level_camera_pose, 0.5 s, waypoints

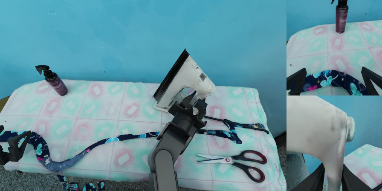R 139 458 276, 56 2 83, 80 25 -55, 26. L -438 479 183, 18 50 85, 98 0 -20, 99. Camera 560, -6 85 53, 100 7 0
R535614319556502583580525445026 L391620296518550585598500480099

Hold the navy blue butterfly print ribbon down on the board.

R537615319558504581578524443000 L391620296518550585598500480100
